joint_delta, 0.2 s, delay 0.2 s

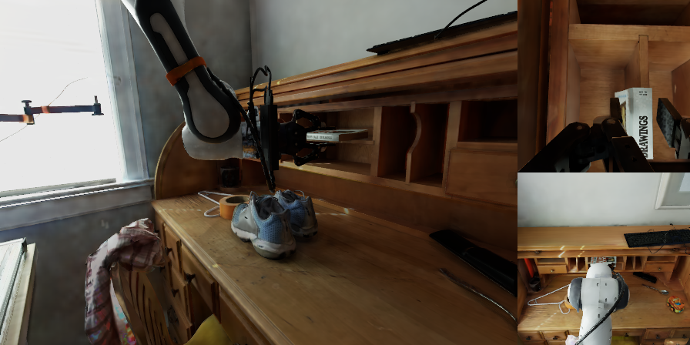R joints -19 24 14 -126 -151 114 71, 707 -169 253, 84 -54 0, 0 0 -100, 35. Camera 191 -556 298, 59 78 -20, 79 -61 -4

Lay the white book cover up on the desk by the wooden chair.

R509510512512502500489501
